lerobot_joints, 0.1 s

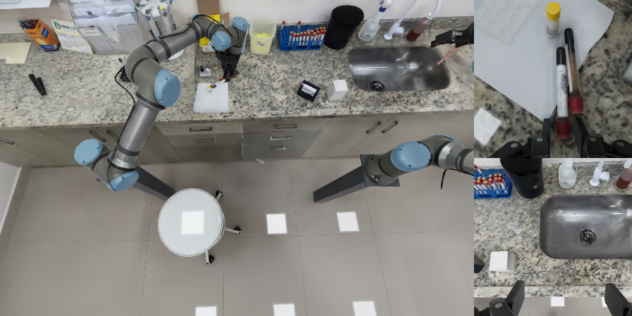R joints -73 -53 -112 -79 84 15, 363 -715 399, 47 2 -88, 2 -100 -1, 87. L joints -127 -149 -45 -95 94 195, 535 116 -1, -21 27 -94, 80 60 0, 29. Camera -309 27 1039, 32 2 -95, 2 -100 -1
{"right_j1.pos": -72.6, "right_j2.pos": -53.1, "right_j3.pos": -111.7, "right_j4.pos": -79.1, "right_j5.pos": 84.2, "right_j6.pos": 14.8, "right_grip.pos": 100, "left_j1.pos": -127.1, "left_j2.pos": -148.5, "left_j3.pos": -44.6, "left_j4.pos": -95.1, "left_j5.pos": 94.1, "left_j6.pos": 195.0, "left_grip.pos": 33}

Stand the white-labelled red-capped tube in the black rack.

{"right_j1.pos": -72.6, "right_j2.pos": -53.1, "right_j3.pos": -111.7, "right_j4.pos": -79.1, "right_j5.pos": 84.2, "right_j6.pos": 14.8, "right_grip.pos": 100, "left_j1.pos": -127.1, "left_j2.pos": -148.3, "left_j3.pos": -44.9, "left_j4.pos": -94.7, "left_j5.pos": 94.1, "left_j6.pos": 195.0, "left_grip.pos": 29}
